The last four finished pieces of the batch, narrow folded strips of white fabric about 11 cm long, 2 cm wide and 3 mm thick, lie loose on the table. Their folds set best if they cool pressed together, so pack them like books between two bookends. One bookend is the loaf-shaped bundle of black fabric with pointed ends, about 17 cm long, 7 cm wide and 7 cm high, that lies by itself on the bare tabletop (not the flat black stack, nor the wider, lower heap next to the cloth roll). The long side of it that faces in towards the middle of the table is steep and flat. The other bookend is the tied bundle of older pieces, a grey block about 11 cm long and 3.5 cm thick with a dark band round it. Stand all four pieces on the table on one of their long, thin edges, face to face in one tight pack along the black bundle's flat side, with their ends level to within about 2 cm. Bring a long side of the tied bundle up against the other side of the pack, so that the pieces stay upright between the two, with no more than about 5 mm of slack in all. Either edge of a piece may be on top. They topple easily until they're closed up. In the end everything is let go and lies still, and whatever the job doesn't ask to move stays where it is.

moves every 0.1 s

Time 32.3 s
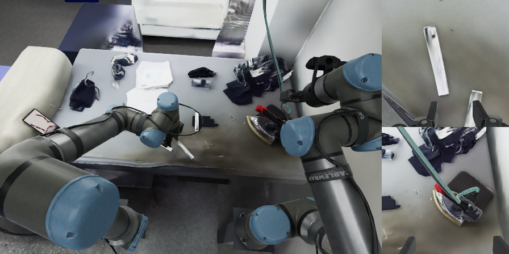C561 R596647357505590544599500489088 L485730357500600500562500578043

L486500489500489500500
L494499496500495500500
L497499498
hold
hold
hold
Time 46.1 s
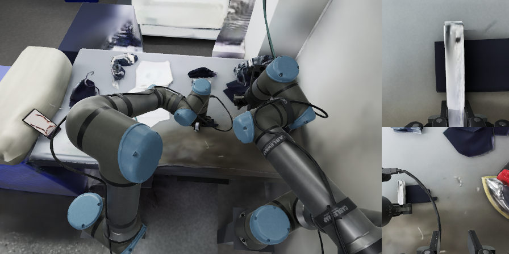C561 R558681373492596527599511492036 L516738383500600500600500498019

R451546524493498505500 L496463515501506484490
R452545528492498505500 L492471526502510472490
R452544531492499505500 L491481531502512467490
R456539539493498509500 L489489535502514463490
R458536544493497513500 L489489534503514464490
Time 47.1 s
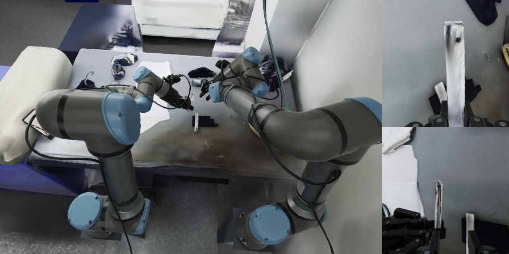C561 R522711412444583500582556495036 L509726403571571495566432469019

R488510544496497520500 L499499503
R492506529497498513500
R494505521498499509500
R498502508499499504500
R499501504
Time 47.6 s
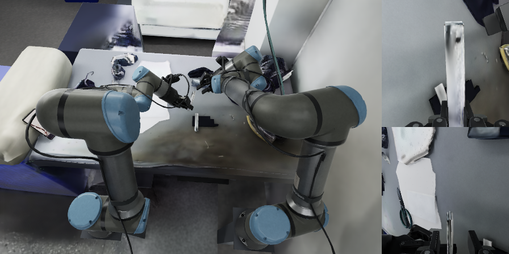C561 R519713423430572495572569495036 L509726404571570495565431469018

hold
hold
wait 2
R507503504 L504502496500498505490
R514505508 L507504491500496510490
R528510516 L516508480499492521490
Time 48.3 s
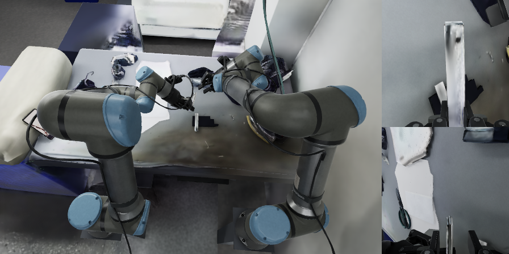C561 R522714425430571495572570495036 L510727402565576496572437472018

R537512521 L521510473499489529490
R539513521 L527512466498486536490
R534511518 L527511467499485537490
R523508512 L524511469499487534490
R517506509 L521512472499488531490
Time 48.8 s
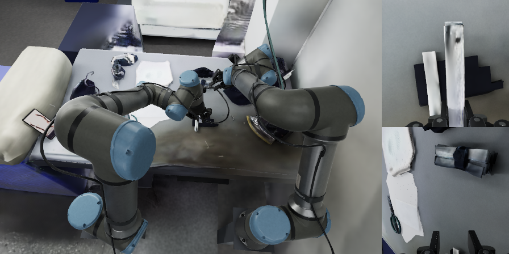C561 R536719433430571495572570495036 L522732388517598501598483491018

R508503504 L515513480499492522490
R504501502 L511514486499494515490
L505518494499497506490
L503521496500498503490
L501518499
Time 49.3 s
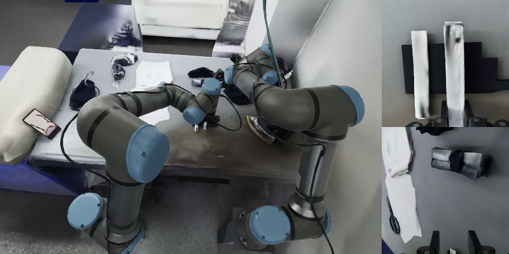C561 R537719434430571495572570495036 L526740383500600500600500499018

L500512499
L500507500
L499506499
L499504499
hold
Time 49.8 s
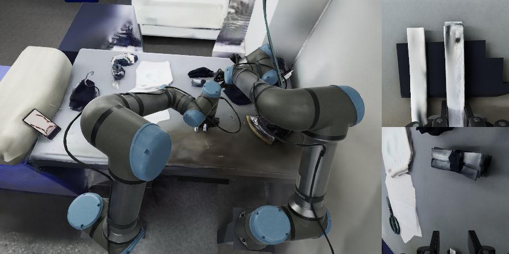C561 R537719434430571495572570495036 L526743383499600500600501499018

hold
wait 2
L500501500
L500501500500501500514
L500501500500500500510
L500500500500500500509
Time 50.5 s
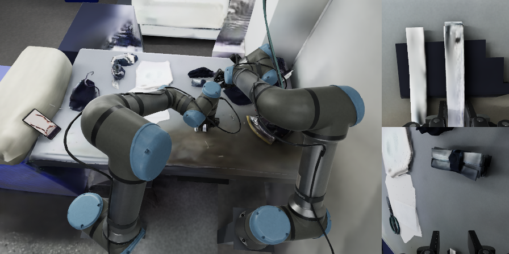C561 R537719434430571495572570495036 L526743383499600500600501499026

hold
hold
hold
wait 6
L500494501
L500488501
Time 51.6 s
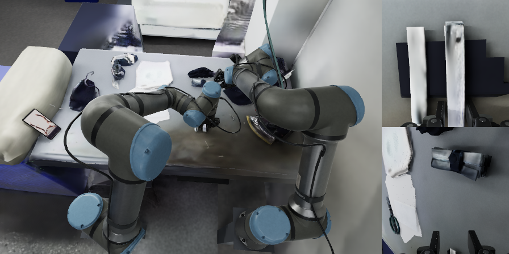C561 R537719434430571495572570495036 L526742383499600500600501499028

L500481501
L500478501
L494482501
L488486501500501499500
L479493501
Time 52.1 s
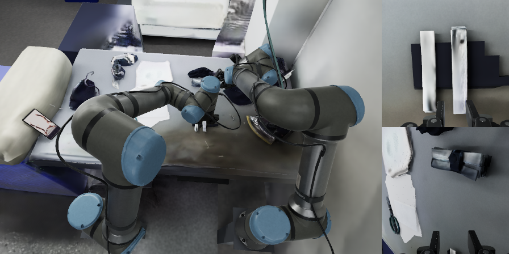C561 R537719434430571495572570495036 L523735383500600500600500498028

L474496501500502500500
L477503501
L483506501
L493510500
L497511500
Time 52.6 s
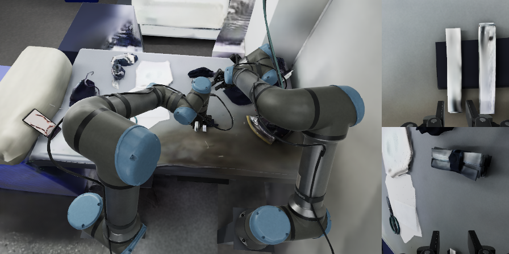C561 R537719434430571495572570495036 L516737383499600500600501497028

L500511500
L499510500
L499507500
L500506500
L500504500
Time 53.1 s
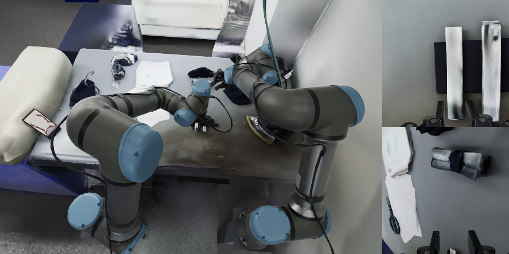C561 R537719434430571495572570495036 L516741383499600500600501497028

L500502500
hold
hold
L499500500500501500472
L500500500500501500472
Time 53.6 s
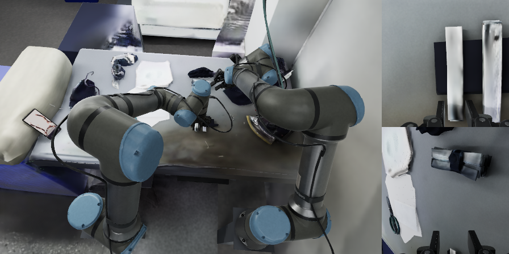C561 R537719434430571495572570495036 L516741383499600500600501496022

L500500500500501500473
L500500500500500500482
L500500500500500500483
L500500500500500500483
L500495500
L500490500
L502484500
L504482501
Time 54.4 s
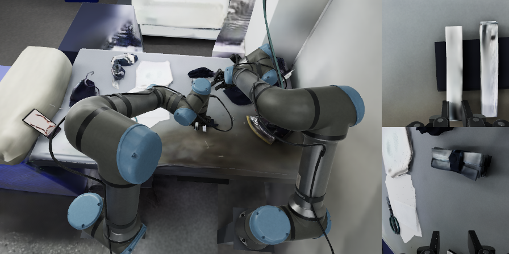C561 R537719434430571495572570495036 L516738383499600500600501496017

L514486501500499499490
L521490500
L526498499500498500490
L524503499
L516508499
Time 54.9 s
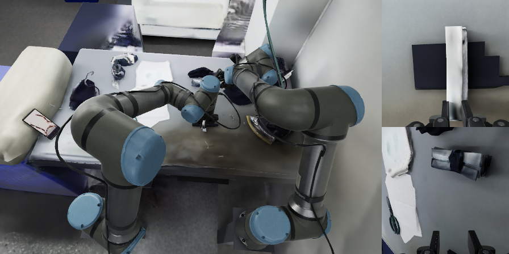C561 R537719434430571495572570495036 L525735383499600500600501498017

L508509499
L502508499
L501507499
L501504500
L500503500
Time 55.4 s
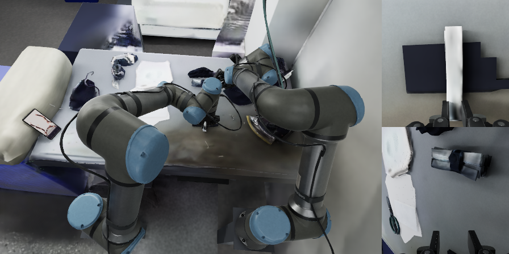C561 R537719434430571495572570495036 L526738383499600500600501498017

hold
hold
hold
L500501499500499500514
L500501499500499500511
L500501499500500500511
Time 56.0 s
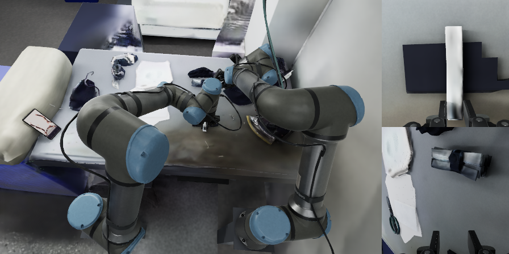C561 R537719434430571495572570495036 L526738383499600500600501499025

L500501500500501500505
L500505499
L500509499
L500510498
L500509499
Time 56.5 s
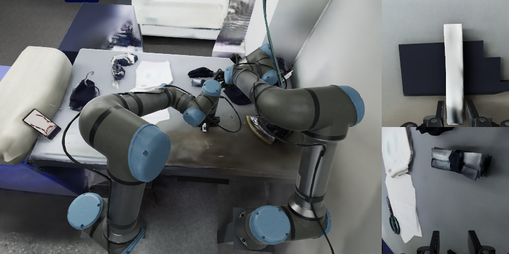C561 R537719434430571495572570495036 L526741383499600500600501498027

L500506499
L500505500
L500503500
L500503500
hold
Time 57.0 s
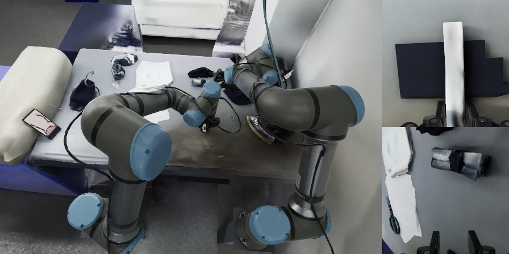C561 R537719434430571495572570495036 L526743383499600500600501498027

hold
hold
hold
L500500500500499500472
L500500500500499500472
L500500500500500500472
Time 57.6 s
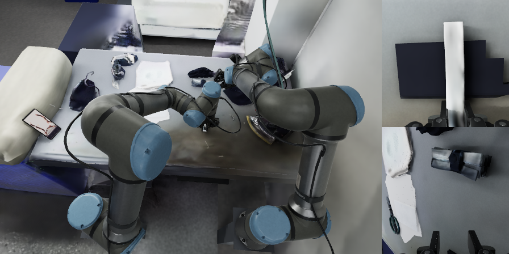C561 R537719434430571495572570495036 L526743383499600500600501499019

L500498500500500500481
L500498500500500500481
L500498500500500500481
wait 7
L500489500
L500478500
L496468506500502493490
L491466512501505487490
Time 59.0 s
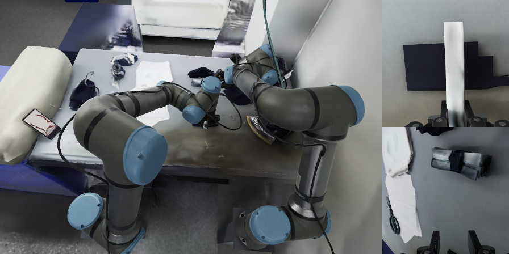C561 R537719434430571495572570495036 L525735384504600500600496497019

R492498496 L481474524501510474490
R485495493 L476484531502513467490
R470489484 L471491536502514462490
R461485480 L472490535502514463490
R459484478 L475491530502512468490
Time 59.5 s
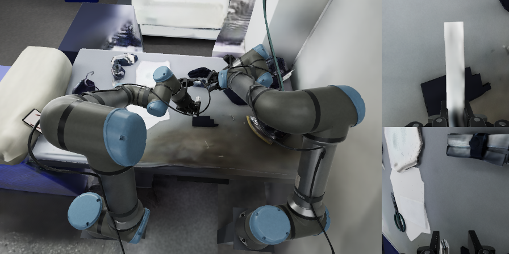C561 R527716428430571495572570495036 L514727397553585499582448477019

R464486481 L479493526502511472490
R475490487 L486497516501507482490
R482493491 L490499512500505487490
R492497496 L496500505500502495490
R497498497 L498501503
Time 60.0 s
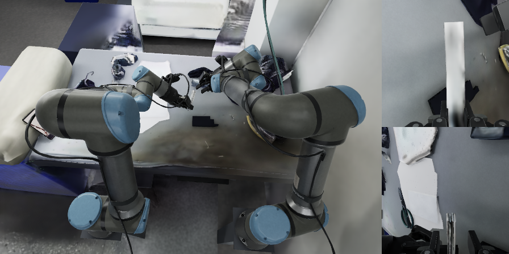C561 R518713423430571495572570495036 L509725404572570495565431468019

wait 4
R494504502
R489508504
R486513506
R487514507
R488513506
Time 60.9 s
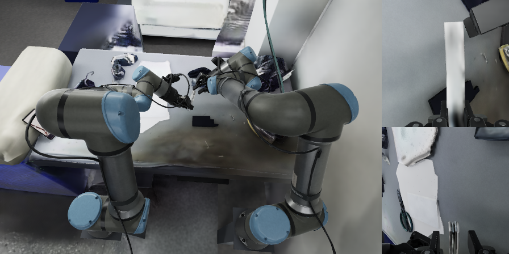C561 R514716425430571495572570495036 L509725404571570495565431468019

R489511505
R494506503500500500464
R497503502500500500464
R499501501500500500464
R500501501500500500480
